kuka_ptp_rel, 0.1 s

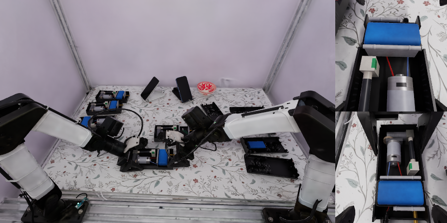R joints 55 107 63 -8 -27 -27, 200 16 70, -4 71 -70, 100 4 -2, 93. L joints -33 95 31 8 40 41, 207 136 20, 2 -77 -64, -100 -4 2, 93. Camera -186 2 643, 74 4 -67, 4 -100 -1

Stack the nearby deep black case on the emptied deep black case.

R: PTP_REL {A1 -0.01, A2 -0.02, A3 -0.02, A4 -0.04, A5 -0.06, A6 -0.06}
R: GRIP(94.0)
L: PTP_REL {A1 -0.01, A2 -0.03, A3 -0.06, A4 0.21, A5 -0.13, A6 -0.27}
L: GRIP(94.4)
